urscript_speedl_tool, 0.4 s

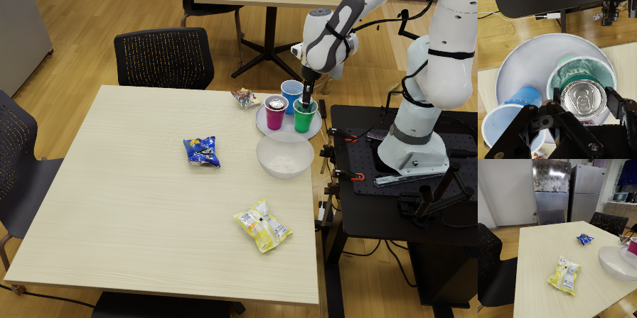R 252 934 1114, 1 100 -1, -24 -1 -97, 57. Camera 1077, 0 75 66, 100 0 0

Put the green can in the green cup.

speedl(in_tool([0.008, 0.007, -0.004, -0.02, 0.01, 0.02]), a=5)
rq_move(42)
